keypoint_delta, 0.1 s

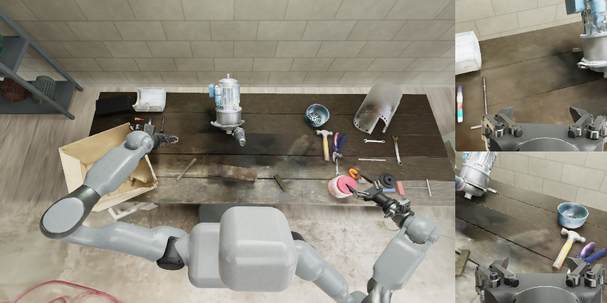R 592 1019 225, -36 58 73, 88 -5 47, 89. L -308 1022 473, 18 82 55, 96 -2 -29, 89. Camera 1278, -1 94 34, 100 1 0

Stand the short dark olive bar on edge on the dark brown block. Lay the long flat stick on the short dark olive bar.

R490507500499501498499502498 L502509495490502496511501495
